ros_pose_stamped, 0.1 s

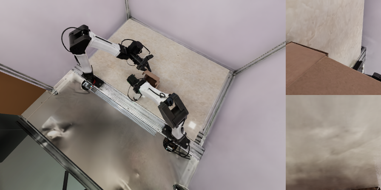R 170 -11 37, 42 6 -91, 5 99 9, 65. L 275 15 129, 2 -90 -44, 0 -44 90, 0. Camera -81 -171 819, 24 17 -96, 57 -82 0
right_pose: {position: {x: 0.1703, y: -0.0111, z: 0.0365}, orientation: {x: 0.035, y: 0.976, z: 0.038, w: 0.213}}
right_gripper: {position: 0.0655}
left_pose: {position: {x: 0.2751, y: 0.0151, z: 0.1295}, orientation: {x: 0.849, y: 0.006, z: 0.007, w: 0.528}}
left_gripper: {position: 0.0000}

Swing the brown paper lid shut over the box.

right_gripper: {position: 0.0661}
left_pose: {position: {x: 0.2921, y: 0.0098, z: 0.1352}, orientation: {x: 0.856, y: 0.003, z: 0.006, w: 0.517}}
